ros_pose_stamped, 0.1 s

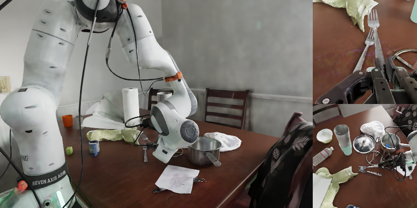R 448 -21 68, 33 81 -48, 93 -37 1, 16. Camera -122 -620 443, 69 70 -21, 71 -71 -4
pose: {position: {x: 0.4479, y: -0.0215, z: 0.0678}, orientation: {x: -0.709, y: -0.487, z: -0.424, w: 0.283}}
gripper: {position: 0.0158}

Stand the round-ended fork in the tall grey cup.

pose: {position: {x: 0.4351, y: -0.0170, z: 0.0815}, orientation: {x: -0.709, y: -0.482, z: -0.422, w: 0.295}}
gripper: {position: 0.0000}
